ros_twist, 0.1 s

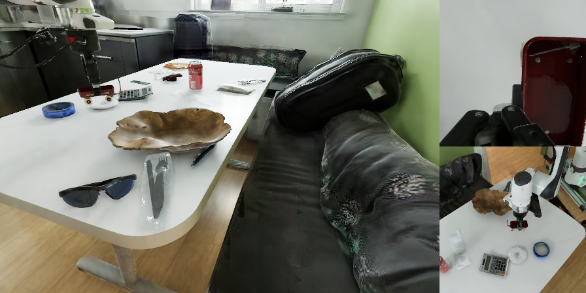R 545 228 101, -1 0 -100, 32 95 0, 51. Camera 264 -505 322, 66 55 -51, 65 -76 3

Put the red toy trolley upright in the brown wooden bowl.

twist: {linear: {x: 0.048, y: -0.149, z: 0.010}, angular: {x: -0.01, y: -0.03, z: -0.17}}
gripper: {position: 0.011}
